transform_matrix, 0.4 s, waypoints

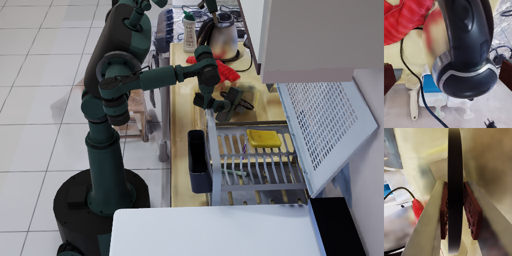R 665 -14 -2, 42 74 -53, -43 -36 -83, 11. L 584 351 248, 27 13 -95, -16 98 9, 85. Base. Head 20 49. Camera 378 -1678 1270, 4 76 -64, 100 -5 0
right matrix: 0.800 -0.431 0.417 0.665 -0.575 -0.355 0.737 -0.014 -0.169 -0.829 -0.533 -0.002; gripper: 0.011
left matrix: -0.950 -0.158 0.271 0.584 -0.126 0.983 0.131 0.351 -0.287 0.091 -0.954 0.248; gripper: 0.085
base: 0.000 0.000 0.000
head: 0.351 0.852

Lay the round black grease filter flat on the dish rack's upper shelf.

right matrix: 0.801 -0.430 0.417 0.665 -0.575 -0.356 0.737 -0.014 -0.169 -0.830 -0.532 -0.002; gripper: 0.000
left matrix: -0.955 -0.180 0.237 0.557 -0.174 0.984 0.045 0.380 -0.241 0.001 -0.971 0.237; gripper: 0.086
base: 0.000 0.000 0.004
